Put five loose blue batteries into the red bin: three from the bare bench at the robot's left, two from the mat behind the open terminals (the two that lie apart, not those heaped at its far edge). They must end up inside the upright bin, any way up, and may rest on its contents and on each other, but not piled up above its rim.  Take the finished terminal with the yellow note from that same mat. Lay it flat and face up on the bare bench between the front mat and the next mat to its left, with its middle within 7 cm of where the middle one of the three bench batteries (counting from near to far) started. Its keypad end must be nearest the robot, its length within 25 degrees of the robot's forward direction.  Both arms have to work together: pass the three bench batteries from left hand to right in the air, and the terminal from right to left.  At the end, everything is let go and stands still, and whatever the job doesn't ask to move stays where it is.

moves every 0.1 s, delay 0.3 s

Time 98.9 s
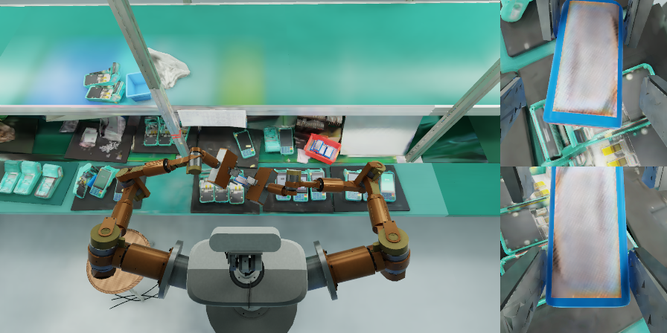C562 R494798383437563545543480588035e620770367 L487795386551586502465523409064e372763372

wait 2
L499490498
L499480496
L499477495
L498477495
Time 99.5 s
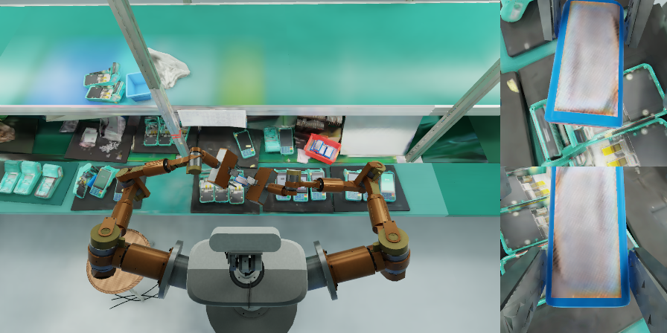C562 R494798383437563545543480588035e620770367 L487794385551586502465523409076e372762372

L499487498
L500497500
hold
hold
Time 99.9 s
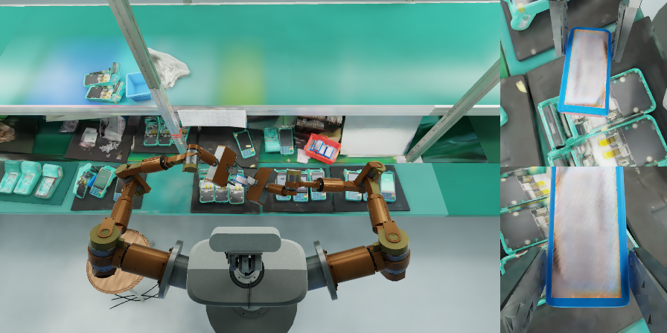C562 R494798383437564545543480588035e620770367 L486785384551586502465523409076e373758375

hold
R506499512499505500490e501503498
R524497545497519502490e506509492
R553497581493535504490e514515485
R589503601490548505490e520520478
R626512603487558505490e524522473
